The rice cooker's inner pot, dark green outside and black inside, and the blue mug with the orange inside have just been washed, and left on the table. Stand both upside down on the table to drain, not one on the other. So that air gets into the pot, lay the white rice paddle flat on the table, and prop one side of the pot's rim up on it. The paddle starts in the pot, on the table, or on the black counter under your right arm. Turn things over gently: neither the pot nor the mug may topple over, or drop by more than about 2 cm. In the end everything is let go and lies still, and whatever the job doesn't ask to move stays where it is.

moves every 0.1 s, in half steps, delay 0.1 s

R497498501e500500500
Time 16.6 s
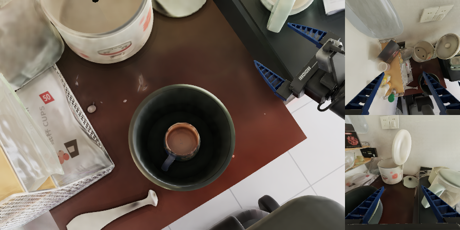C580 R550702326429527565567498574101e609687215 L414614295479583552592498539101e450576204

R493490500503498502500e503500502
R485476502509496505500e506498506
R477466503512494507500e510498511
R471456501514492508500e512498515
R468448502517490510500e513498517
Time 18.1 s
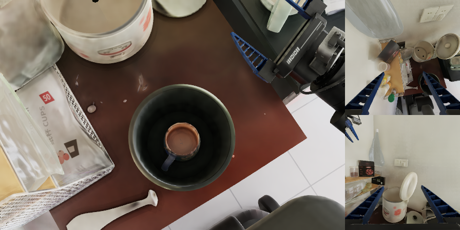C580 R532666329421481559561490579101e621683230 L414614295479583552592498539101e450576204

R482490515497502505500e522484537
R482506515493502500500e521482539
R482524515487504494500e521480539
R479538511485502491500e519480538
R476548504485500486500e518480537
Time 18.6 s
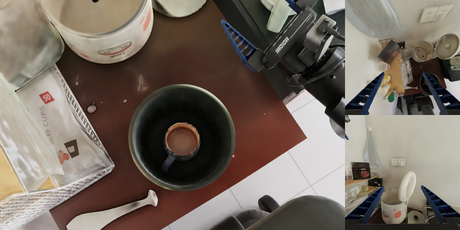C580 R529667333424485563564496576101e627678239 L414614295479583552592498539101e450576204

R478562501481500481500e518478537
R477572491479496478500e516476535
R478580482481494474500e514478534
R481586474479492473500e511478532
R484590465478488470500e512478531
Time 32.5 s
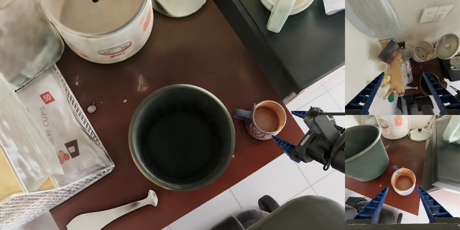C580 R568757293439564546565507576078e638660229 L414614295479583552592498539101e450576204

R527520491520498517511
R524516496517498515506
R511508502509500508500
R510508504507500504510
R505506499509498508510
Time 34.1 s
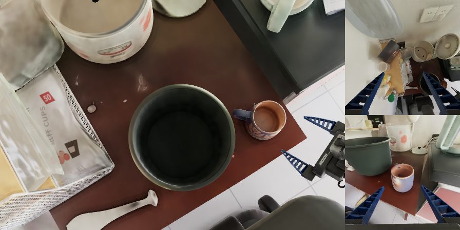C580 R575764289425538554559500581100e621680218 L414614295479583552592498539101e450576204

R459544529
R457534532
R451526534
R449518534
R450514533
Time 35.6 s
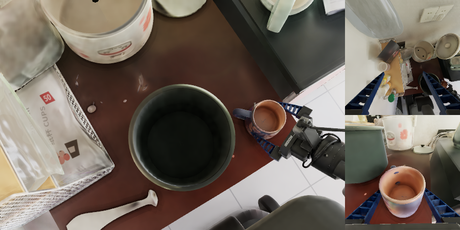C580 R559773301425538555559500581096e612689228 L414614295479583552592498539101e450576204

R495418490503498502500
R488422481504498505500
R492454486469514528500
R497484493434530551500
R499498497424534555500
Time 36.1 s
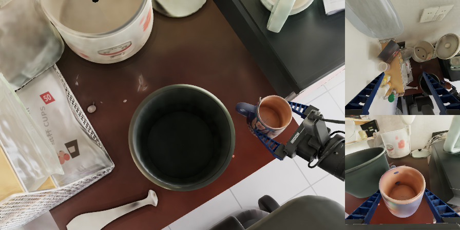C580 R558759300425536555565523573096e622680222 L414614295479583552592498539101e450576204

R495498497423534556500
R496496500426534556500
R497498498426534556500
R497498498425534557500
R494498499426534556500
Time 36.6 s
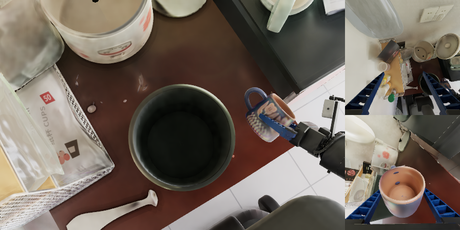C580 R559759299425536556547588506096e627677229 L414614295479583552592498539101e450576204

R494496499426534556500
R496496500425534557500
R496496500425534557500
R496496500426532556500
R496496500426532556500
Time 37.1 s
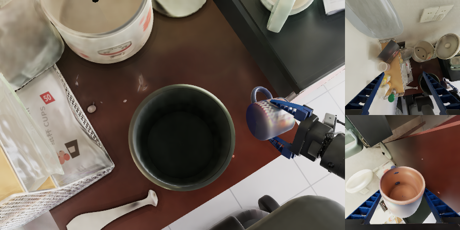C580 R558759299425537555487574434096e630675237 L414614295479583552592498539101e450576204

R496496500426534556500
R496496500426534556500
R496496500426534556500
R496496502460518532500
R495494501493502507500
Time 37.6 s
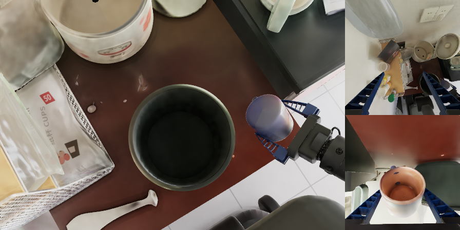C580 R558759299425537555442502419096e631673245 L414614295479583552592498539101e450576204

R498494503
R498494503
R498494503
R498494503
R496494502
R497496501
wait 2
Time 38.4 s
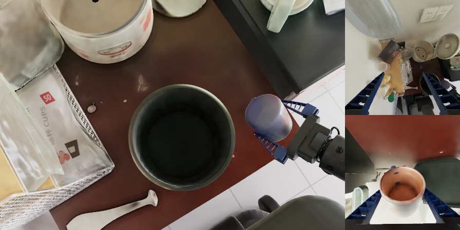C580 R558759299424536554442500419096e630674245 L414614295479583552592498539101e450576204

hold
R500530500
R500558500
R503556495
R506538494
R512524491
R518524483
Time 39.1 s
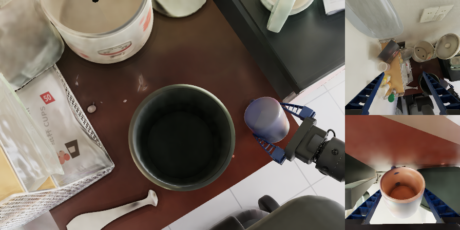C580 R559768299424535555441500419096e623681246 L414614295479583552592498539101e450576204

R519522481
R519524481
R513528487
R510536487
R504522493499500497514
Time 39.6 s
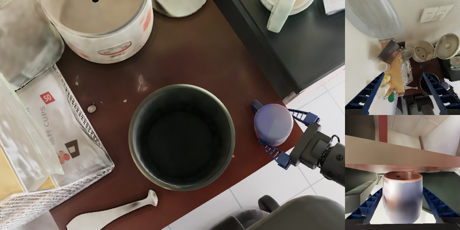C580 R563772296424535555441500419095e620684246 L414614295479583552592498539101e450576204

R500510496498500499506
R502506497
R502506497
R500506496
R501506494
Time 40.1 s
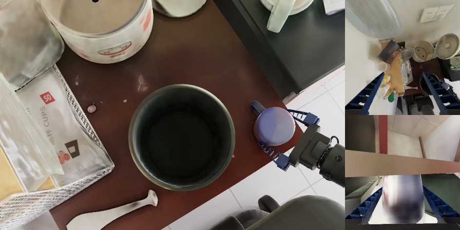C580 R563774296424535555441500419100e618686246 L414614295479583552592498539101e450576204

R525498478
R548490464
R558490458
R551464463497500493500
R547436465493500489500
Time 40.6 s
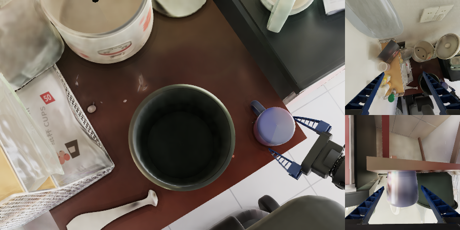C580 R571771290424536555441500419100e623681243 L414614295479583552592498539101e450576204

R531412477488500488500
R514402485488500485500
R505396491488500485500
R506398490488500485500
R505440491493500493500
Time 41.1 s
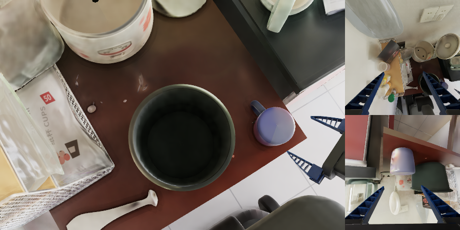C580 R576748287430550551441501419100e642653242 L414614295479583552592498539101e450576204

R504484490
R503502495
hold
hold
R499502497499498497500e501498503
R493502500502496497500e501500503
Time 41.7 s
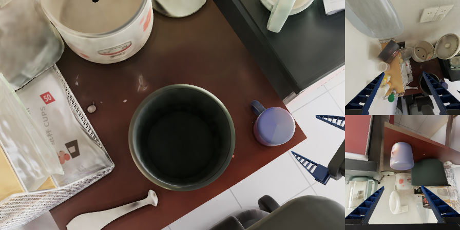C580 R576744286431553550441500419100e644645243 L414614295479583552592498539101e450576204

R485502505505492496500e500504504
R477502507510486492500e499508506
R468502511515482491500e496510510
R462502512516480489500e495512511
R457502513519476488500e496514514
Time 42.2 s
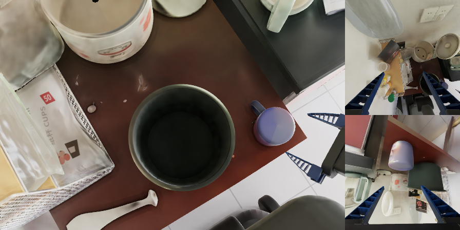C580 R572745286430554546451511413100e644646245 L414614295479583552592498539101e450576204

R451502515523472486500e495516516
R447502514525468482500e494516517
R443498517527466483500e493516519
R442496518532464482500e492518521
R440494517535460481500e491518523
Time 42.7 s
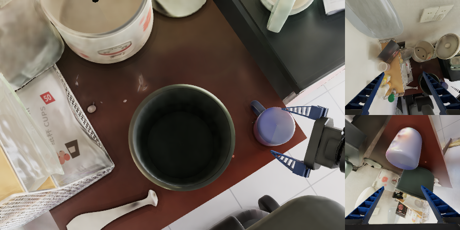C580 R560746289427557538482537409100e642650249 L414614295479583552592498539101e450576204

R437492515535458481500e491518523
R439490519539456479500e488518523
R439486519540456480500e487518525
R441484520542454481500e486518527
R442482518543452479500e485516528
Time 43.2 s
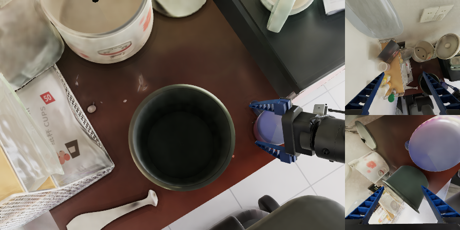C580 R546746292426561528527565429100e640654255 L414614295479583552592498539101e450576204

R446480519546450479500e485516528
R448476520548450480500e484514530
R452476520546450479500e484514530
R456472522548450480500e482512529
R458470523546452482500e482512529
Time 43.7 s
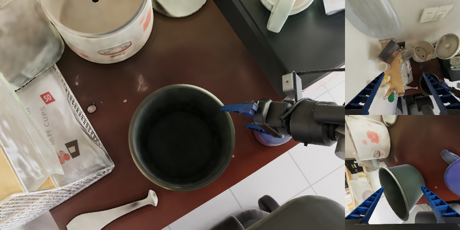C580 R535743296428566521562575476100e636657261 L414614295479583552592498539101e450576204

R462470524546452482500e482510529
R467468524546454482500e482508529
R469468523545456480500e482506529
R474466524543456479500e482506526
R475464525542458481500e483506525
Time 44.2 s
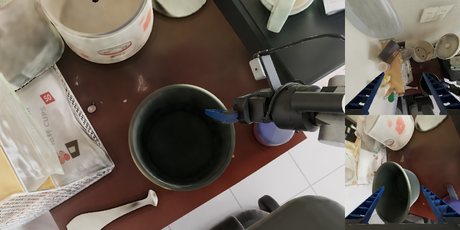C580 R527736302434573519572555542100e632660269 L414614295479583552592498539101e450576204

R479466522538460484500e484504523
R482466522535464484500e484502523
R485466521533468485500e485500521
R486468519533468485500e486500519
R489472519529472487500e487500518
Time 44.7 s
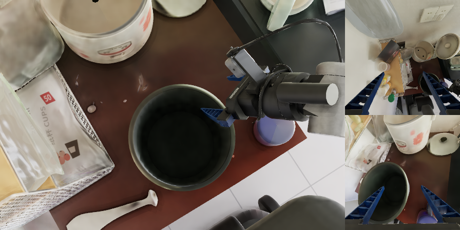C580 R524728307440577522558523578100e628661274 L414614295479583552592498539101e450576204

R491474515523478489500e489500514
R493478515521482489500e490500513
R493480512516484493500e492500509
R495484509512488496500e496500507
R497490505507494497500e497500505
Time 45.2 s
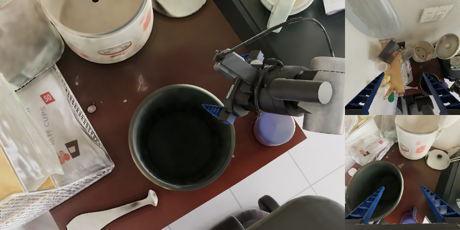C580 R523724310443578526544503590100e626661277 L414614295479583552592498539101e450576204

R497494501e498500503
R497496501
hold
hold
hold
R496510500495500485490
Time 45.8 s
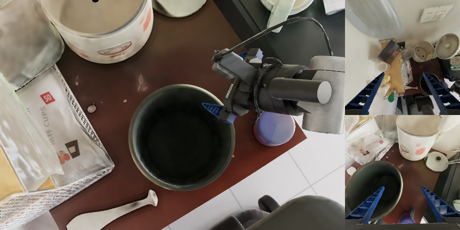C580 R522723311443578526543500590100e624661279 L414614295479583552592498539101e450576204

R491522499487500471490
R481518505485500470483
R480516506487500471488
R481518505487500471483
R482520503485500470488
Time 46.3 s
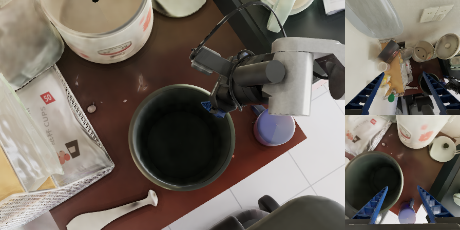C580 R521729310466592516543500590077e608665289 L414614295479583552592498539101e450576204

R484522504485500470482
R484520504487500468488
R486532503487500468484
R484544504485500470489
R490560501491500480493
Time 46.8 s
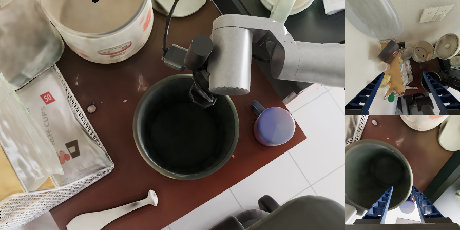C580 R519737310494600503544500590050e586668296 L414614295479583552592498539101e450576204

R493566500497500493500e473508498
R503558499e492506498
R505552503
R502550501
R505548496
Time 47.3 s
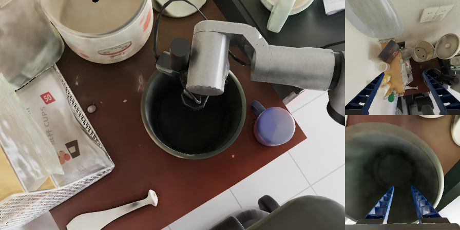C580 R517751311499600500543500590046e578670295 L414614295479583552592498539101e450576204

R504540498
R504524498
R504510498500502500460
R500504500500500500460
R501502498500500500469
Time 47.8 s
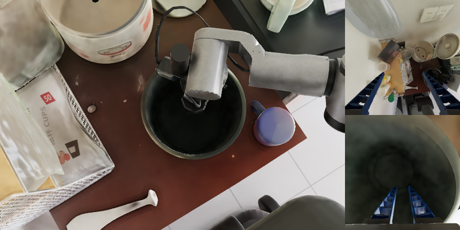C580 R517757311500600500544500590021e577673294 L414614295479583552592498539101e450576204

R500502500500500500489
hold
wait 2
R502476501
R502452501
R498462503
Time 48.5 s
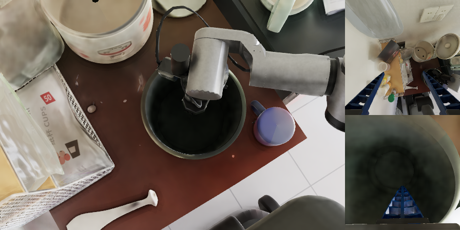C580 R518755310500600499544500590000e578672294 L414614295479583552592498539101e450576204

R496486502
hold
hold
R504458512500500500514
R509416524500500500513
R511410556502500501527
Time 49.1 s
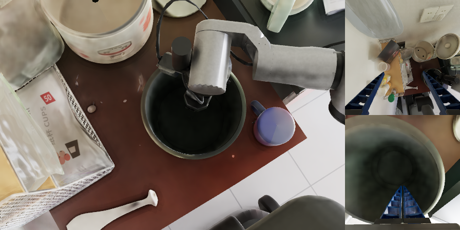C580 R519747311500600499543501590008e579669296 L414614295479583552592498539101e450576204

R520428571502500501519
R526476572503502499524
R523518566502502501515
R518526544500502500507e498492503
R510542518e494504499
